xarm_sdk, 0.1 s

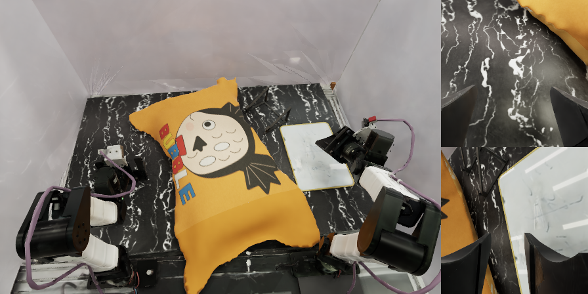R 360 -371 120, 87 16 -46, -18 -77 -61, 42. L 353 322 52, 96 2 -30, 4 -100 7, 89. Camera -102 18 841, 55 -3 -84, -5 -100 0
right.set_servo_cartesian([359.9, -370.8, 119.9, -126.8, -40.0, -53.7])
right.set_gripper_position(401)
left.set_servo_cartesian([353.0, 322.5, 51.7, 167.0, -72.3, 14.6])
left.set_gripper_position(850)

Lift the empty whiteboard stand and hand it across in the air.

right.set_servo_cartesian([399.8, -362.2, 112.5, -129.7, -51.1, -41.0])
right.set_gripper_position(397)
left.set_servo_cartesian([353.1, 322.5, 51.8, 167.0, -72.4, 14.6])
